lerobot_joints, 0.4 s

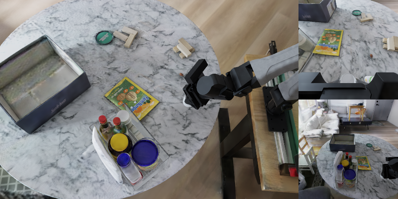R joints 13 84 50 -19 31 36, 347 17 85, 62 -37 -69, -54 -84 -3, 43. Camera 468 454 905, 4 -46 -89, -100 -7 -1
{"j1.pos": 13.5, "j2.pos": 84.2, "j3.pos": 50.1, "j4.pos": -18.9, "j5.pos": 30.7, "j6.pos": 35.9, "grip.pos": 59}

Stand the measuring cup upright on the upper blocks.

{"j1.pos": 3.3, "j2.pos": 79.9, "j3.pos": 57.0, "j4.pos": -23.3, "j5.pos": 25.5, "j6.pos": 28.0, "grip.pos": 53}
